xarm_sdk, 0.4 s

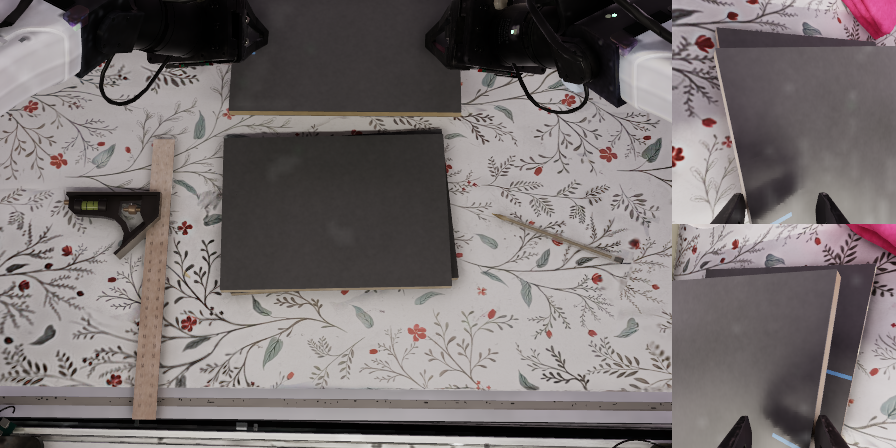R 438 -107 97, 39 51 -76, 15 -85 -50, 40. L 441 112 92, 33 -50 -80, -19 -86 47, 41. Camera -7 -1 875, 30 1 -95, 1 -100 -1
right.set_servo_cartesian([437.9, -107.1, 96.8, -147.0, -24.6, -4.9])
right.set_gripper_position(359)
left.set_servo_cartesian([440.5, 111.5, 92.0, 149.6, -22.3, 0.3])
left.set_gripper_position(368)

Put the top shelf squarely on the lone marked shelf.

right.set_servo_cartesian([462.5, -90.6, 100.7, -142.4, -23.7, -1.7])
left.set_servo_cartesian([469.4, 74.9, 99.6, 142.9, -23.6, -4.6])
left.set_gripper_position(361)
